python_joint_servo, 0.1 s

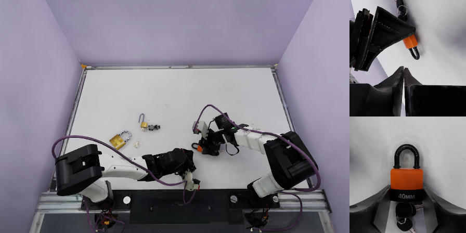R joints 25 88 37 -14 -32 -38, 230 -118 22, 11 63 -77, 95 -29 -10, 46. L joints -72 87 35 15 -6 82, 176 -50 84, 35 -71 -61, -32 52 -79, 0. Camera -156 7 953, 51 1 -86, 0 -100 -2
right.servo_j([0.434, 1.533, 0.647, -0.247, -0.552, -0.660])
right.gripper.move(0.046)
left.servo_j([-1.249, 1.525, 0.613, 0.260, -0.106, 1.423])
left.gripper.move(0.000)

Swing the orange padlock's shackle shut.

right.servo_j([0.429, 1.539, 0.620, -0.131, -0.489, -0.657])
right.gripper.move(0.001)
left.servo_j([-1.255, 1.513, 0.648, 0.267, -0.259, 1.397])
